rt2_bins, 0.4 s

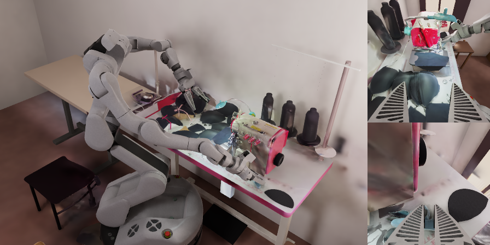R 783 -179 20, 71 23 -66, 43 -89 14, 22. L 430 195 233, 59 -38 -71, -55 -84 0, 104. Camera 530 -1547 1299, -9 82 -56, 99 11 0

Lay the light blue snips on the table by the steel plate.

0 129 128 127 128 128 128 209 128 128 128 128 128 128 32
